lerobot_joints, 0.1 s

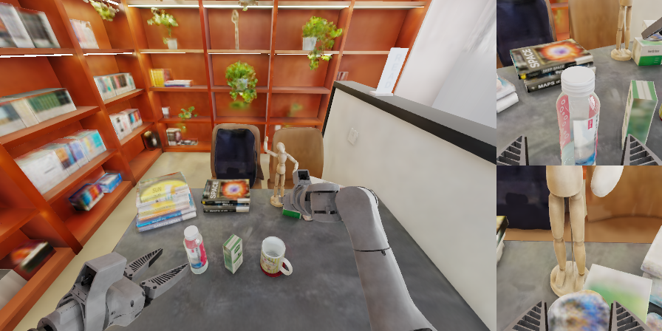R joints -68 -4 -7 -128 46 -79 -47, 439 -145 123, 73 3 -68, 2 -100 -2, 57. L joints 154 24 -32 -154 -28 12 -16, 157 227 171, 78 -36 -50, -42 -91 0, 85. Base. Camera -113 25 649, 84 -1 -55, 0 -100 0
{"right_j1.pos": -68.4, "right_j2.pos": -3.9, "right_j3.pos": -7.3, "right_j4.pos": -128.2, "right_j5.pos": 46.1, "right_j6.pos": -79.2, "right_j7.pos": -46.6, "right_grip.pos": 47, "left_j1.pos": 154.2, "left_j2.pos": 23.8, "left_j3.pos": -32.4, "left_j4.pos": -153.6, "left_j5.pos": -27.9, "left_j6.pos": 12.5, "left_j7.pos": -16.1, "left_grip.pos": 71, "forward.pos": 0.0, "left.pos": 0.0, "turn_left.pos": 0.0}

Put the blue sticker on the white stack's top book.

{"right_j1.pos": -65.8, "right_j2.pos": -8.8, "right_j3.pos": -4.4, "right_j4.pos": -126.2, "right_j5.pos": 52.1, "right_j6.pos": -79.2, "right_j7.pos": -47.4, "right_grip.pos": 44, "left_j1.pos": 154.2, "left_j2.pos": 23.8, "left_j3.pos": -32.4, "left_j4.pos": -153.6, "left_j5.pos": -27.9, "left_j6.pos": 12.5, "left_j7.pos": -16.1, "left_grip.pos": 72, "forward.pos": -0.2, "left.pos": -0.1, "turn_left.pos": 0.0}
